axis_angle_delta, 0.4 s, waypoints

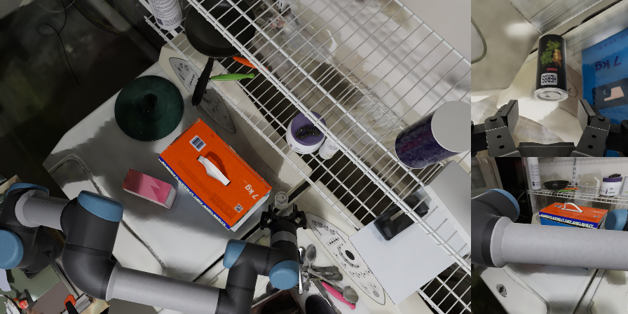R 728 -449 128, 50 46 -73, -76 64 -11, 59. Camera 523 -465 1448, 15 17 -97, 77 -64 0

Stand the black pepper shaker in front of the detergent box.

position: 1.2 1.0 -2.3; rotation: 0.34 0.12 0.93 4.9
